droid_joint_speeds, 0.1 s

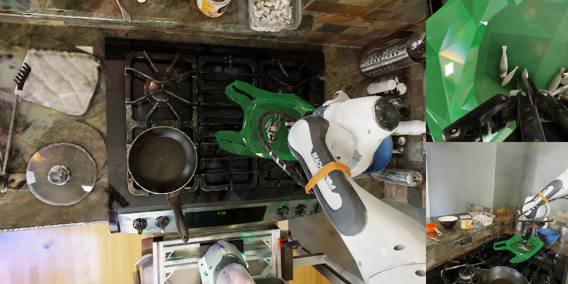R joints -24 10 1 -128 0 138 -24, 497 -210 72, 0 0 -100, -1 100 0, 5. Camera 452 209 770, -1 -21 -98, 0 -98 21

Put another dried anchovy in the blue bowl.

[0.00, -0.01, 0.01, 0.05, 0.00, -0.07, 0.02, 1.00]
